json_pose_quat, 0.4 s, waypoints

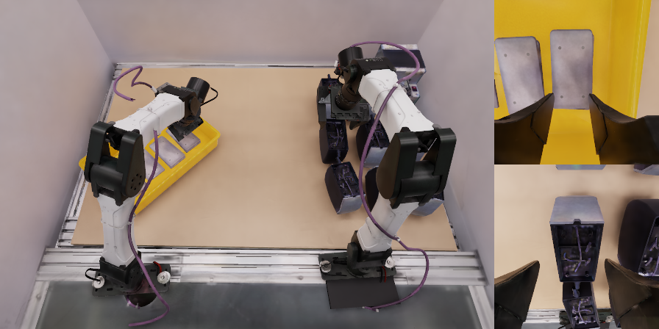R 376 -294 141, 30 -3 -95, -8 -100 0, 83. L 442 173 59, 43 38 -82, 67 -74 0, 43. Camera -117 -5 842, 47 -2 -88, -6 -100 -1
{"right": {"position": [0.376, -0.294, 0.141], "rotation": [0.008, 0.988, -0.040, 0.151], "gripper": 0.083}, "left": {"position": [0.442, 0.173, 0.059], "rotation": [0.107, -0.890, -0.342, -0.281], "gripper": 0.043}}

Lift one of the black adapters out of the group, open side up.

{"right": {"position": [0.375, -0.299, 0.098], "rotation": [0.009, 0.988, -0.042, 0.145], "gripper": 0.082}, "left": {"position": [0.456, 0.182, 0.048], "rotation": [0.112, -0.893, -0.340, -0.274], "gripper": 0.042}}
